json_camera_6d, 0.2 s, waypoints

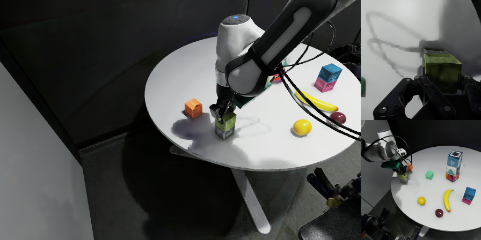R 162 -8 780, 9 69 72, -78 49 -38, 48. Camera 657, -9 -69 -72
{"arm": {"position": [0.162, -0.008, 0.780], "rotation": [0.615, 0.534, -0.581, -0.784, 0.494, -0.376], "gripper": 0.048}}

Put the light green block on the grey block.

{"arm": {"position": [0.164, -0.010, 0.777], "rotation": [0.614, 0.528, -0.586, -0.784, 0.493, -0.377], "gripper": 0.080}}
